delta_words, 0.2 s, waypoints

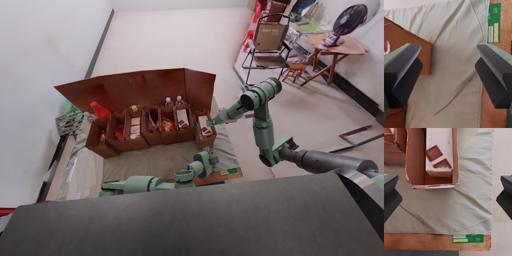R 139 578 402, -8 91 40, 98 0 18, 75. L 103 664 237, 39 81 44, 25 37 -89, 47. Base. Head -6 57. Camera 926, 0 84 54, 100 1 0

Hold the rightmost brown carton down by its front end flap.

R right 0 tipaway 0 L right 0 tipaway 0 open 3 B509504500 E500500
